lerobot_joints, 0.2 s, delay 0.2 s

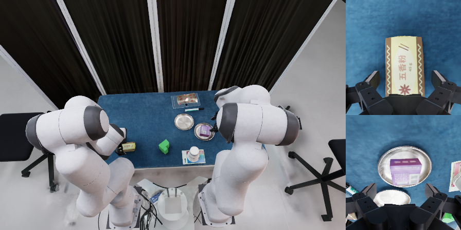R joints 82 1 -96 -152 50 139 5, 405 -282 100, 11 47 -88, -96 28 3, 82. L joints 50 5 -43 -167 -45 165 92, 308 286 21, 2 -23 -97, -100 -8 0, 85. Camera -180 -20 1102, 56 -1 -83, -4 -100 -1
{"right_j1.pos": 81.7, "right_j2.pos": 0.7, "right_j3.pos": -96.3, "right_j4.pos": -151.6, "right_j5.pos": 49.6, "right_j6.pos": 139.2, "right_j7.pos": 4.8, "right_grip.pos": 97, "left_j1.pos": 50.2, "left_j2.pos": 4.5, "left_j3.pos": -42.6, "left_j4.pos": -166.8, "left_j5.pos": -44.7, "left_j6.pos": 165.3, "left_j7.pos": 91.6, "left_grip.pos": 100}

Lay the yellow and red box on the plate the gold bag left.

{"right_j1.pos": 82.1, "right_j2.pos": 10.5, "right_j3.pos": -101.6, "right_j4.pos": -144.9, "right_j5.pos": 49.6, "right_j6.pos": 127.7, "right_j7.pos": 3.1, "right_grip.pos": 97, "left_j1.pos": 50.4, "left_j2.pos": 5.8, "left_j3.pos": -42.7, "left_j4.pos": -166.3, "left_j5.pos": -45.7, "left_j6.pos": 165.7, "left_j7.pos": 92.5, "left_grip.pos": 53}
